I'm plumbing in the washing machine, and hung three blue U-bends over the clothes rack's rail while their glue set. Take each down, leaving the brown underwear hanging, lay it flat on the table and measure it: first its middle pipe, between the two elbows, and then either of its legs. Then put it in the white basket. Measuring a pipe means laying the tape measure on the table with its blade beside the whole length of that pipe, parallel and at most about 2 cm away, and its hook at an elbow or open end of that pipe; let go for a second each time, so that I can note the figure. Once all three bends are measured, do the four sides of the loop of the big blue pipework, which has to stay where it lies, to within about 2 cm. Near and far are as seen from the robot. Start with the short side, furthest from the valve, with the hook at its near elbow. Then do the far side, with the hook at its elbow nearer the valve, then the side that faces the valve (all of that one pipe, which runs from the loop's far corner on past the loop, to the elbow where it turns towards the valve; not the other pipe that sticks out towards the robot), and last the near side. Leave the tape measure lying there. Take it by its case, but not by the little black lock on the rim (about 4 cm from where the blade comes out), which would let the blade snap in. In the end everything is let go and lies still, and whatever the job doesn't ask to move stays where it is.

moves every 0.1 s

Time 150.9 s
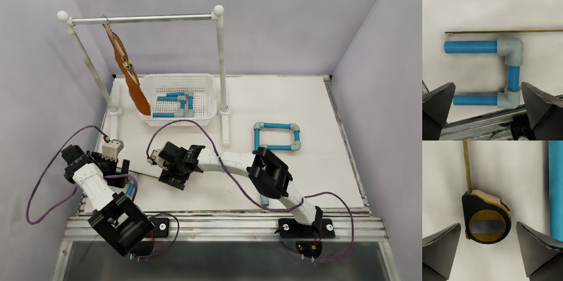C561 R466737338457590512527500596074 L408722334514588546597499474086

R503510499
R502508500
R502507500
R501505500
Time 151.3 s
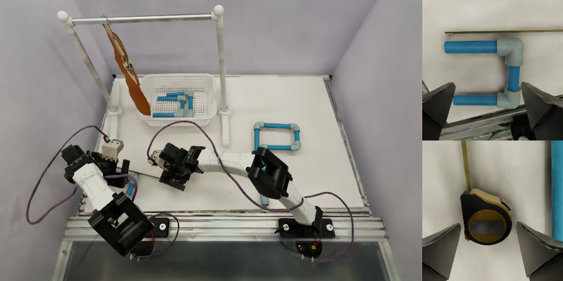C561 R467738338458590512527500596074 L408722334514588546597499474086

R501505500
R501503500
hold
hold
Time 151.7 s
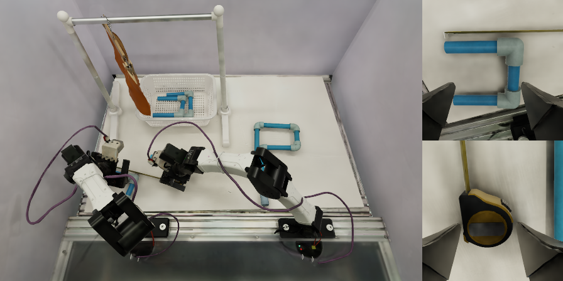C561 R467739338458590512527500596074 L408722334514588546597499474086

hold
hold
R500500500500500500460
R500500500500500500460
R500500500500500500467
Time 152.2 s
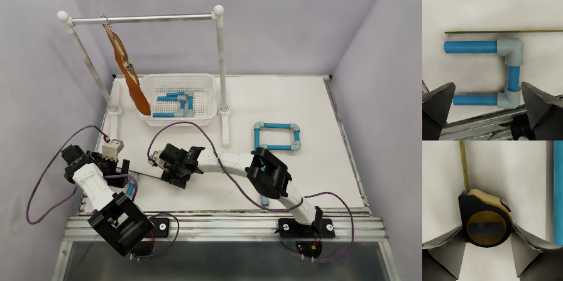C561 R467739338458590512527500596054 L408722334514587546597499474086

R500499500499500500477
R500500500499500500477
R500500500500500500477
L508507494500500500486
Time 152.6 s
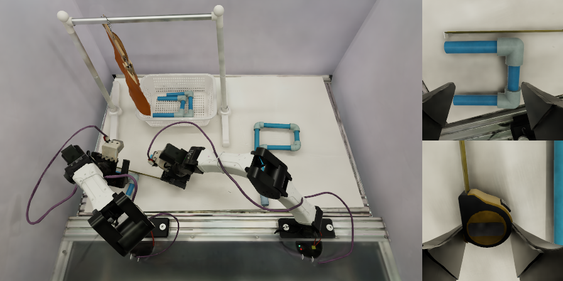C561 R467739338458590512527500596054 L408722334514587547596499474084

L516513489500500500486
L525521483500500500474
L532528478499499499483
R502487499 L526535481498498498484
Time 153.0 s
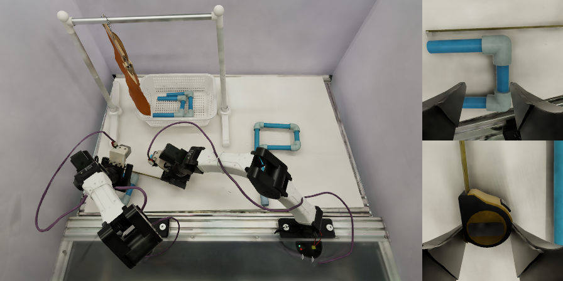C561 R467739338458590512527500596054 L415726331513587548596502471056

R503473499 L518541486498498498495
R513459497 L509539491498497498500
R523445496 L504535495498497498500
R539442498 L501522499
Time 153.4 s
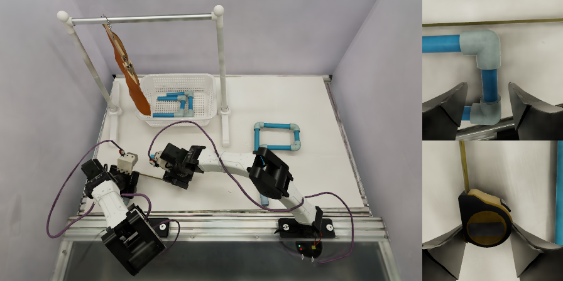C561 R471736337462592510527501596054 L418735328513587547596501472053

R551443501501499504490 L500514500
R565454505502499505490 L501509498
R570465511502498505490 L503509496
R570473512502497505490 L505509494498499498460
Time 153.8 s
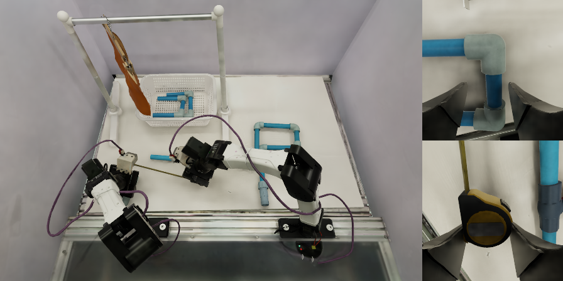C561 R493727336464593510530501595054 L417736329513587548596501472047

R564474511503496506490 L505509493498498498460
R560473510504494508490 L505508494498499498460
R560474509504494508490 L504506495498499499480
R562475509504493508490 L504506495498499498480
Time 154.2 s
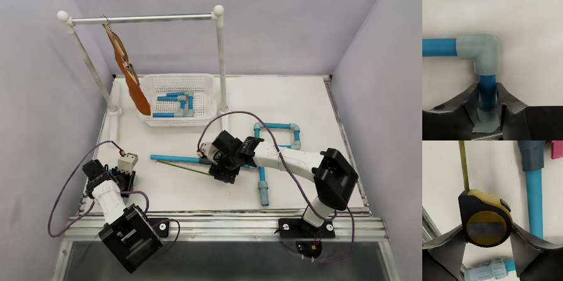C561 R516724338463592510531502595054 L417737329512587548596501472021

R563478509503493507490 L503505495498499498480
R566481506502493505490 L505490497
R569484502501492503490 L505475499
R570486499501495502490 L514458504499498498490
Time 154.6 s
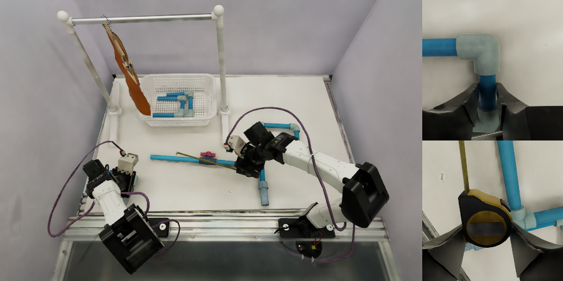C561 R538720342460591513533500595054 L419736328514588546596499473021

R571487497500498502490 L521443511501497498490
R565489496500507502490 L534442523505493499490
R559491495500515502490 L546450527506489497490
R543493493499522502490 L555461529505484494490
